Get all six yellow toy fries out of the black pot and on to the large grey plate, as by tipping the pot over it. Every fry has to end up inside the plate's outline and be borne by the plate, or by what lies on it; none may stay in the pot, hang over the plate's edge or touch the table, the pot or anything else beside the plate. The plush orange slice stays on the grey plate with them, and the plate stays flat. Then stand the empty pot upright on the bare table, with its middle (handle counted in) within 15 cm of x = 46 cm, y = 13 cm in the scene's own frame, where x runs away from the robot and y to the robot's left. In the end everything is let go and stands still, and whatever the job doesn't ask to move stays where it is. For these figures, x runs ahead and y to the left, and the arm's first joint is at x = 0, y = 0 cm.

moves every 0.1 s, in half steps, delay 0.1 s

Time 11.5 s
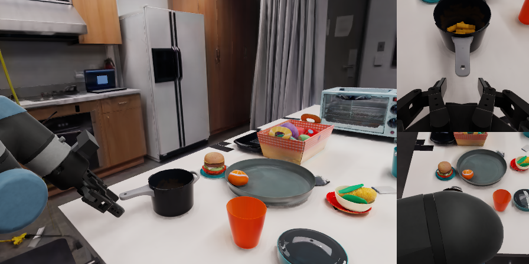C516 R448577373551581528548500412054

hold
hold
hold
hold
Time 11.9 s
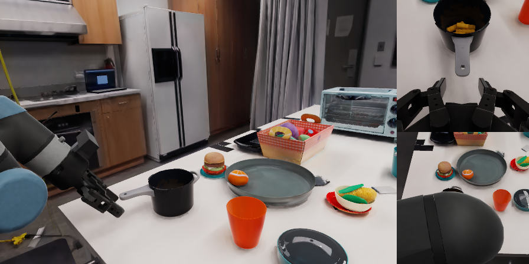C516 R448577373551581528548500412055

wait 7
R510498506
R519496510
R527494517500500500493
R533494519498498501493
R536494519498498501487
R536494521498498501488
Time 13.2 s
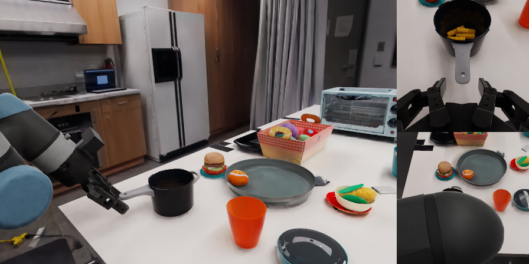C516 R451576375552581528548500412052

R533496519498498501489
R529496516498500501489
R523498513498500501491
R518500508500500500492
